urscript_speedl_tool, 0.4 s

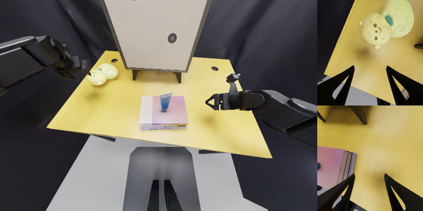R 267 366 229, -27 84 48, 96 21 17, 70. L -416 336 378, -9 97 22, 93 0 37, 78. Base. Camera 503, 0 87 50, 100 0 0

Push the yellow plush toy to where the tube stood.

speedl(in_tool([0.000, 0.000, 0.000, 0.00, 0.00, 0.00]), a=5) # right
rq_move(75) # right
speedl(in_tool([0.000, 0.000, 0.000, 0.00, 0.00, 0.00]), a=5) # left
rq_move(53) # left
set_base([0.047, 0.000, 0.000])
